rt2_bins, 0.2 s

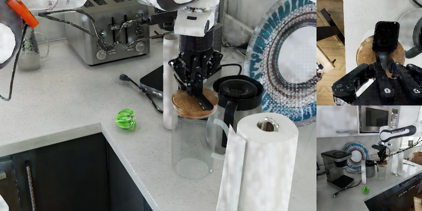R 535 -210 236, 0 1 -100, 86 -50 0, 20. Camera -413 -708 841, 72 46 -52, 53 -85 0

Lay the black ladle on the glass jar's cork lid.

0 128 128 128 128 128 128 144
